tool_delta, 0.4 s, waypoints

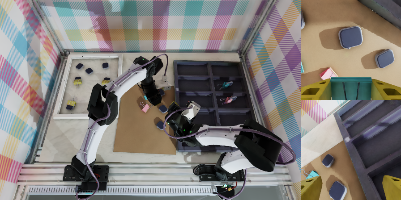R 145 853 454, 10 43 90, 82 47 -31, 68. L 16 861 506, 25 95 -16, 40 -25 -88, 41. Camera 960, -1 86 51, 100 1 0

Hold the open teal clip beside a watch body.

R468412489530504519501 L565490473458538442488
